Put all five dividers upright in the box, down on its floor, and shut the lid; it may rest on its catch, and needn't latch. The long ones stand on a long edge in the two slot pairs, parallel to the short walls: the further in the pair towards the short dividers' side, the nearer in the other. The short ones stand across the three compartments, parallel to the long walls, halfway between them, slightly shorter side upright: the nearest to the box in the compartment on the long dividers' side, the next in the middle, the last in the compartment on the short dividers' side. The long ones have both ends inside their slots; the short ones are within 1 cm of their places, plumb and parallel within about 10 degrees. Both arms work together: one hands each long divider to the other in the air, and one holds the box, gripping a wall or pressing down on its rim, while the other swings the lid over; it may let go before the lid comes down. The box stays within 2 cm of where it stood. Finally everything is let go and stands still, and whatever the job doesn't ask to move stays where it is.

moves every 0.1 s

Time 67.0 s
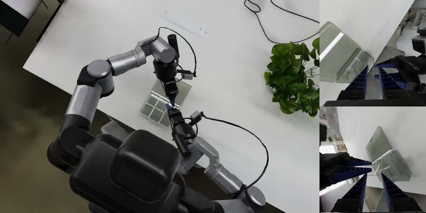C581 R502842306474564572521576439044e571791209 L508842307522576439525435428032e442772320

L501504497
L501503497
L501502498
L500500499
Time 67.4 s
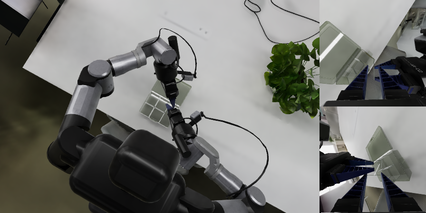C581 R502842306474564572521577439044e571791209 L508844307522577439525436428032e442772320

hold
hold
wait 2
L500500500500500500468
L500500500500500500468
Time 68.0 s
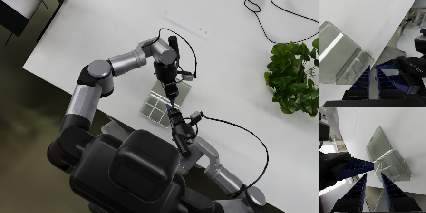C581 R502842306474564572521577439044e571791210 L508843307522577439525436428010e442772320

L500500500500500500482
hold
R500500500500500500518
R500500500500500500518
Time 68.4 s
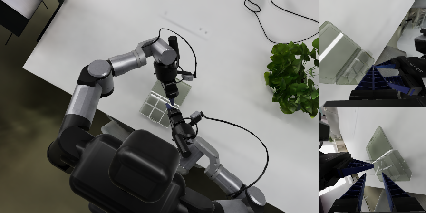C581 R502842306474564572521577439055e571791209 L508843307522577440525436428001e442772320

R504492490500500500512
R507483481
R513482476
R517483474500499500500
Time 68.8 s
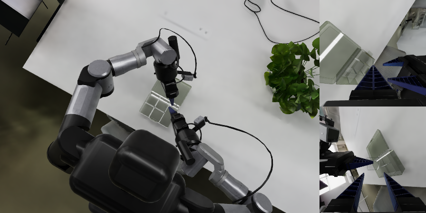C581 R506836298475564572522576439061e576785203 L508843307522577440525436428001e442772320

R519486475
R523493481501499500500e512474470 L500500498502502500500
R529501484501499500500e511471471 L500501497504505499500
R533506485500499499500 L500501497505506498500
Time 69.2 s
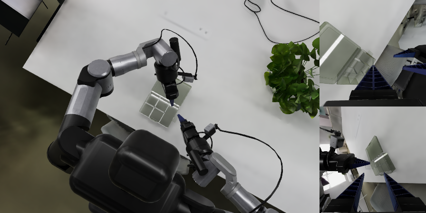C581 R517834291473563572524577441061e581773192 L508844306520579441522438425001e441772320

R534507486500498499500 L500501497507508498500
R535506486501498499500 L499501496508509498500
R536507486 L500500495508510497500
R534508487500498499500 L499501496509510497500
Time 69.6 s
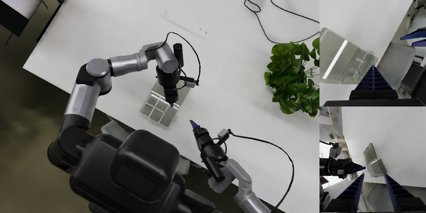C581 R530836285471563572527578443061e584759186 L507845305516584448510447416001e440771321

R535508488501497498500 L500501495510511497500
R533508490501498498500 L500500495508510497500
R530510499503494497500 L500500494509511497500
R529512508505489495500 L499502494512513496500
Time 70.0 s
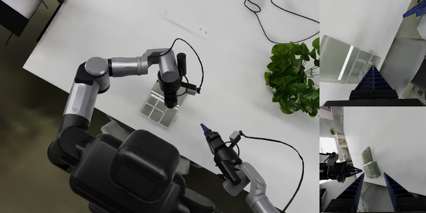C581 R542839283467561573534579449061e586751187 L507845303512590459495459409001e439769322

R526512514505488494500 L500501492513515496500
R519511515505489494500 L499501492513515496500
R512509517505490495500 L499501492513515496500
R511509516504490495500 L499501492512515496500
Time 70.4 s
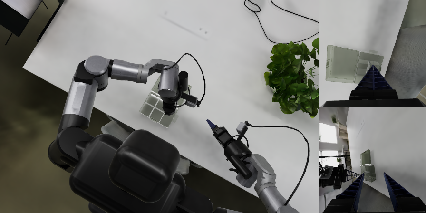C581 R548843289460558571547579462061e588751198 L507846301510596474474477406001e439767323

R510508517504490495500 L499502492512515496500
R511508517505490495500 L499502493513514496500e501502499
R510508516505491496500 L499508492512513497500e502506497
R510508514504492496500 L499513491509512497500
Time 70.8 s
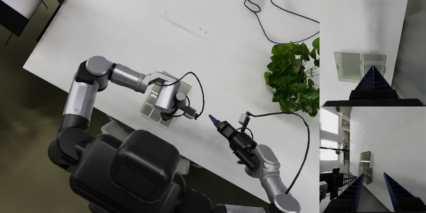C581 R552846296454556569557578475061e588754206 L507849299512599490456496410001e439767322

R507506510502494497500e499503517 L498512493506509498500
R506504508502495497500e499501515 L499509496502504500500
R505504507502496498500 L501508497
R504504506501497498500 L500508499
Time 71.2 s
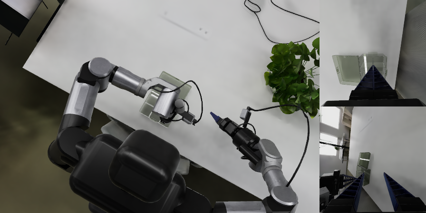C581 R554847299451556567562577481061e588755211 L506852298512599492451499413001e440769322

R503503505501497499500 L499506500
R502502504501497499500 L500505500
R503503504501498499500 L501506500
R501502503 L500505499
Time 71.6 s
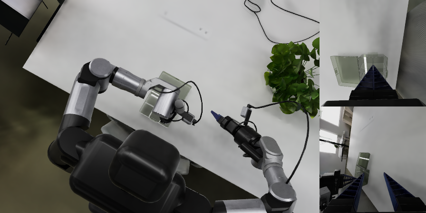C581 R555848301450555566563576484061e588756214 L506854298512599492451499413001e440770321

L500505500
L500504500
L500503500
hold
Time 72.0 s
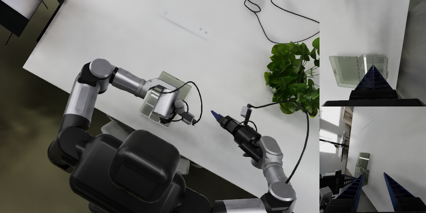C581 R555848301450555566563576485061e588757214 L506855298512599492451499413001e440771321

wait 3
L500501500501501499500
L500503500
L500504499
L500503500
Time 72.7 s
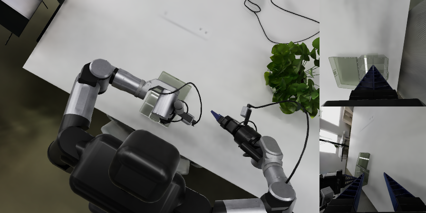C581 R555848301450555566563576485061e588757214 L506857298513599493450500413001e440771321

L500503500
L500503501
L499503501
L498502502
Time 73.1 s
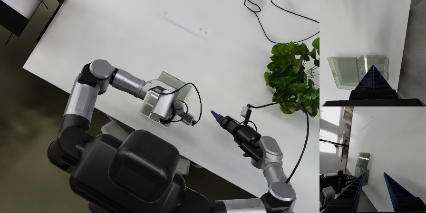C581 R555848301450555566563576485061e588757214 L506858298513599493450500413001e440772321

L498502502
L498502502
L498502502
L498502502
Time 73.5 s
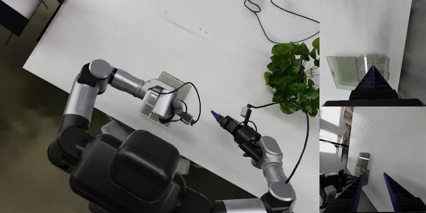C581 R555848301450555566563576485061e588757214 L505858298513599493450500413001e439772321

L499502501500500501500
L500504500501500502500
L502505500503500504500
L503505501504500505500
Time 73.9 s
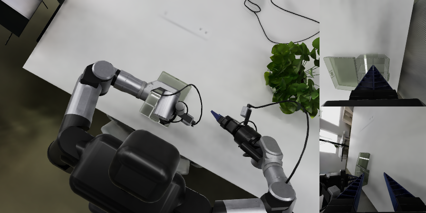C581 R555848301450555566563576485061e588757214 L505860298509599495450500413001e442773320

L503505502504500505500
L502503503502499503500
L502502502502499503500
L502503501503500504500
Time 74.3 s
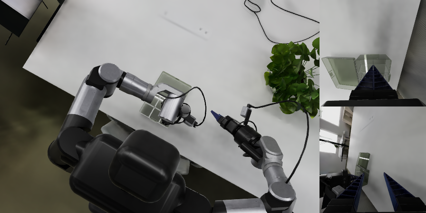C581 R555848301450555566563576485061e588757214 L506862298503600498450500413001e447773318

L502503500502500503500
L501503502
L501503502
L500500500
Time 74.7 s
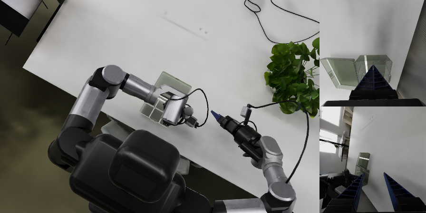C581 R555848301450555566563576485061e588757214 L506863298501600499451500413001e449773316

L500500500
hold
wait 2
L500502501
L500504501
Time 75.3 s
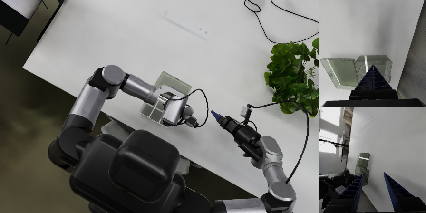C581 R555848301450555566563576485061e588757214 L506863298501600499451500413001e449774316

L499505501
L500506500
L500506500
L500506500
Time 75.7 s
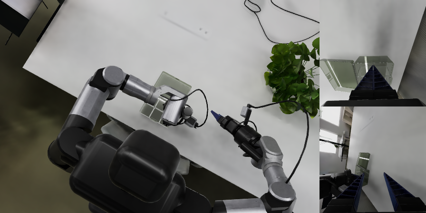C581 R555848301450555566563576485061e588757214 L506866298501600499451500413001e449775316

L500506500
L500506499
L500506499
L500506500
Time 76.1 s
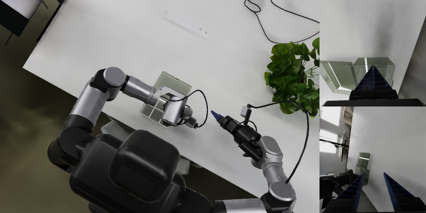C581 R555848301450555566563576485061e588757214 L506868298501600499451500413001e449776315

L500505500
L500504500
L500502500
hold
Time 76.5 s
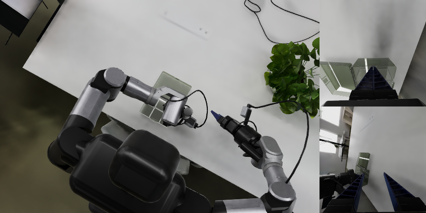C581 R555848301450555566563576485061e588757214 L506869298501600499451500413001e450776315

L500500500
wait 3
L500500500500500500520
L500500500500500500520
L500487500500500500514
L500474500
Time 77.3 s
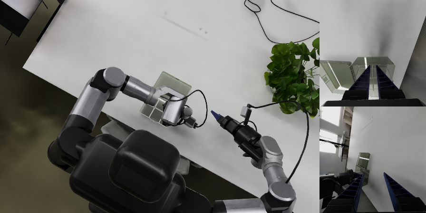C581 R555848301450555566563576485061e588757214 L505866298500600499451499413020e449775316

L493468501
L482471500
L483479500
R496502504501498499483 L479489499
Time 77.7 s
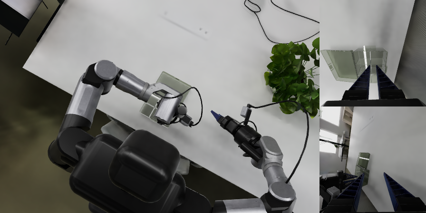C581 R555848301450555566563576485058e587757215 L499857299501600499451500413020e442770320

R491504507502496498483 L470496500
R489504509502496498490 L465499500
R487506512502496498500 L466499498500501501500
R484508515503494497500 L465499499e468503503
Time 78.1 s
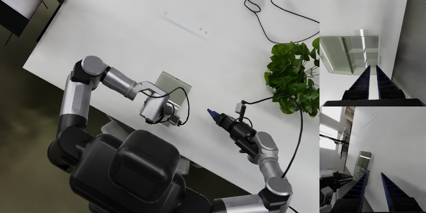C581 R549851305447555564566575491045e586760219 L486857300500600500451500413020e431769323

R483508516503494497500 L466499499e468503501
R481509518503494497500 L472507498
R477512521504492496500 L478515499
R485508514502495497500 L485512498
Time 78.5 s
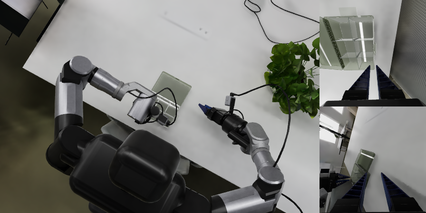C581 R540855312443554561569572501045e582765227 L475860300500600500451500413020e421771323

R486508513502496497500 L494512498
R483511515503494497500 L501514499
R483508513502495498500 L499513499
R491508510501498498500 L500507500
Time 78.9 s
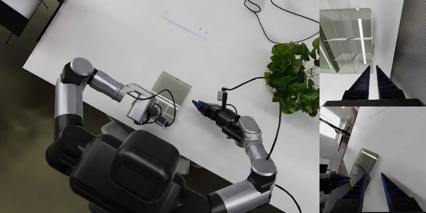C581 R534858317440554559571570508045e579769233 L474865300500600500451500413020e420773322

R491510509 L500505500
R489510507501499499500 L500504500
R493508505 L500503500
R494506505500499499500 L501502500
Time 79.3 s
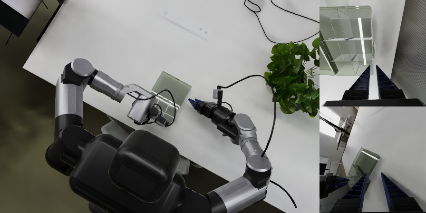C581 R530862319440554559572569509045e576772235 L474866300500600500451500413020e420774322

R497504504 L500502500
R498503503 L500501500500500500480
R498504502 L500500500500500500480
R496505502 L500500500500500500492
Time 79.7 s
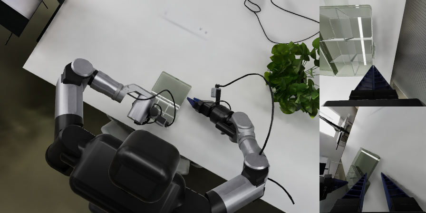C581 R529863321440555558572569510045e574773237 L474867300500600500451500413001e420774322

R496505502
R496505502
R498503502
hold
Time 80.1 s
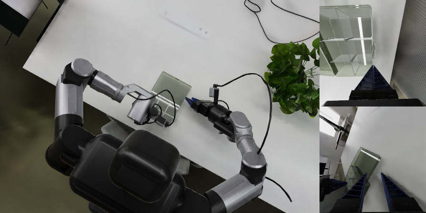C581 R527865321440555558572569510045e573775238 L474867300500600500451500413002e420774322

hold
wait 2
R493502504
R486505508
R483503509
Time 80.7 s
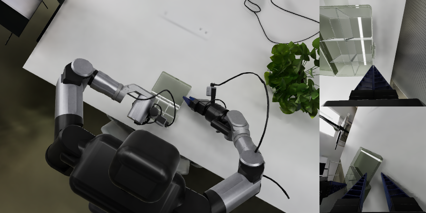C581 R523866323440555558572569510045e571776240 L474867300500600500451500413002e420774322

R488501508
R495496506503496498500
R499493505506493496500
R502488505508491494495
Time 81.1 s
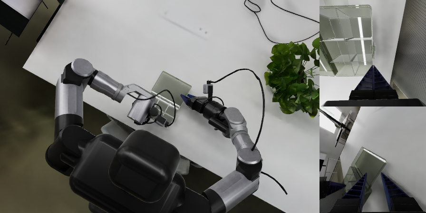C581 R522865325439554557574565518044e570776242 L474867300500600500451500413002e420774322

R500485505509489493495
R499481504510487493494
R498480502511487493500
R498479499511487492495
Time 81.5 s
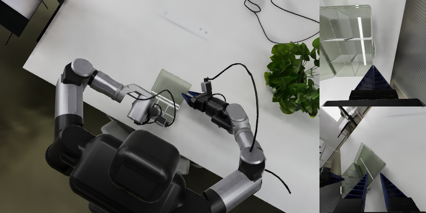C581 R522858326435553554576552540038e572772242 L474867300500600500451500413002e420774322

R497479496511486492500
R495479494512486493495
R494480492512487493500
R492482490512487493495
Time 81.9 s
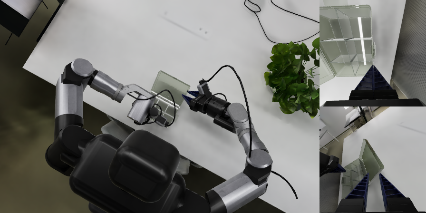C581 R520851323431552550571534562032e576767240 L474867300500600500451500413002e420774322

R491482489512486493500
R491484486512486494495
R491485485512487494500
R490488483512488494500
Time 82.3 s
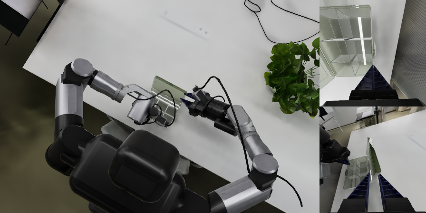C581 R517845318427551545559514579027e579764236 L474867300500600500451500413002e420774322

R490490483512488494500
R490493482511489495500
R490495482511490495500
R490498482510492495500
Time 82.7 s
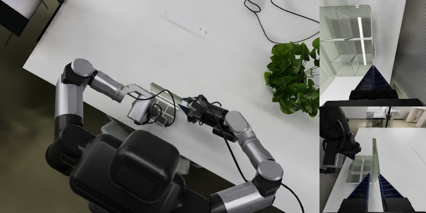C581 R514842311425550542547495588027e582763231 L474867300500600500451500413002e420774322

R490499483510493496500
R492500487507495497500 L501500500500500500520
R495501491504497498500 L501500500500500500520
R496501493504497498500 L500485500500500500514
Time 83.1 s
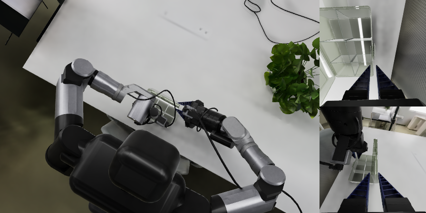C581 R511842307424550542540485590027e583763227 L474866299500600499451499413020e420773322

R497502492504497498500 L500469500
R498501495503498499500 L503476502
R497502494504498498500 L501477502
R495504490507496497500 L496470502
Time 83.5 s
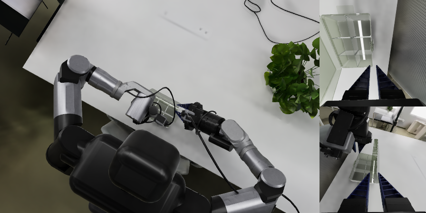C581 R510843304424549543536477591027e583765225 L473856300499600499451499413020e419768324

R493505487507495497500 L499463504
R493506487508495497505 L493465506
R493507487509494496505 L486467509e480483502
R493509486509495496500 L483470511e477483501
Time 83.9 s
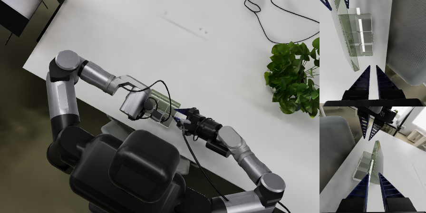C581 R507846299424548542527464589031e583768221 L469842302500600499451499413020e413760325

R493511486510494495500 L479476512
R492514485511493495500 L475481515
R494510490508495497500 L482488511
R496511492507496497506 L486494507
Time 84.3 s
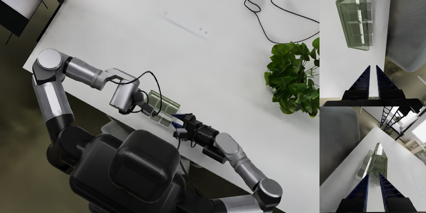C581 R505851295423548543516450585032e582774215 L461836307500600500451500413020e403753324

R496514492510494495506 L485496506
R494514485508495496512 L490497504
R493509482505497498510 L497499501
R493504482502499500506
